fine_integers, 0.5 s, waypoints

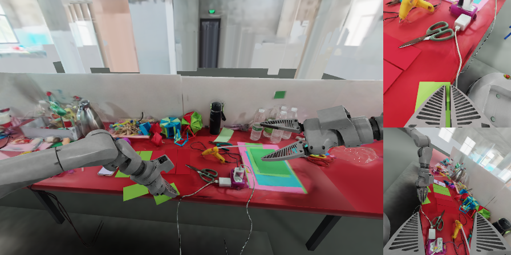R 471 -212 317, 43 79 -44, 85 -20 49, 119. L 493 107 18, 24 -44 -87, -88 -48 0, 8. Base. Camera 43 26 612, 87 1 -50, 0 -100 -1
47065,-21238,31651,-16772,-18003,-14933,11894,49330,10658,1836,24130,-14259,6474,778,0,0,0

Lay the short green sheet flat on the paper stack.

47064,-21237,31651,-16783,-18004,-14949,11894,49400,11075,10796,24202,-14168,6386,0,-23,0,0
